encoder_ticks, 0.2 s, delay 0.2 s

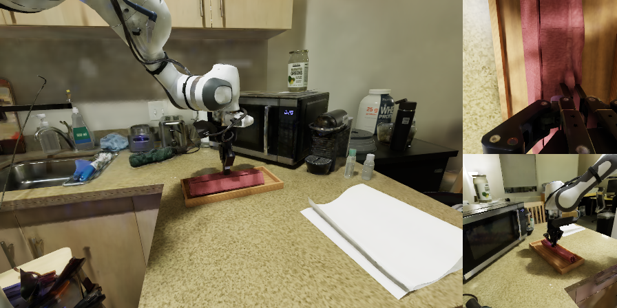R joints -2 23 11 -110 -3 131 38, 611 100 65, -2 3 -100, 44 90 2, 9. Camera 165 -434 375, 62 71 -33, 74 -67 -3
2028,2306,2176,798,2009,3542,2478,9

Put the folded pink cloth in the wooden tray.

2070,2374,2160,852,1968,3567,2543,0
